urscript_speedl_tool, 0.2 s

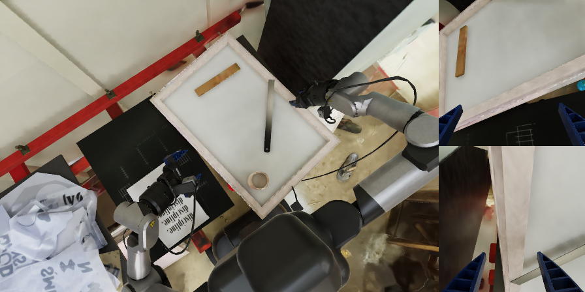R 320 1025 375, -24 94 26, -72 0 -69, 56. L -102 936 84, 50 59 63, 42 47 -78, 102. Camera 1088, 0 99 16, 100 0 0

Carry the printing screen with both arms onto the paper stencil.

speedl(in_tool([0.000, 0.000, 0.000, 0.00, 0.00, 0.00]), a=5) # right
rq_move(112) # right
speedl(in_tool([0.088, 0.044, 0.163, -0.41, -0.24, 1.05]), a=5) # left
rq_move(0) # left
